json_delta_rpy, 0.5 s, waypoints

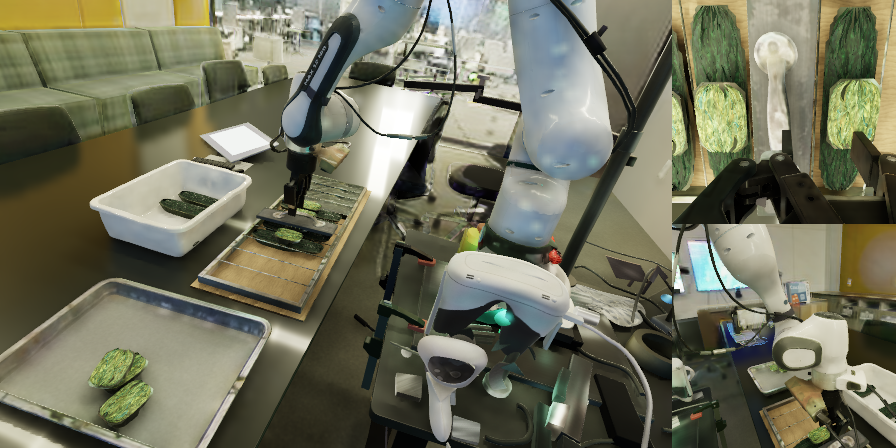R 510 -83 110, 4 0 -100, -10 100 0, 48. Camera 123 716 586, 28 -82 -50, -92 -38 12

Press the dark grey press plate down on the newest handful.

{"arm": {"position": {"x": 8.2, "y": -31.3, "z": -21.6}, "rotation": {"roll": -0.3, "pitch": 2.5, "yaw": 1.1}}}
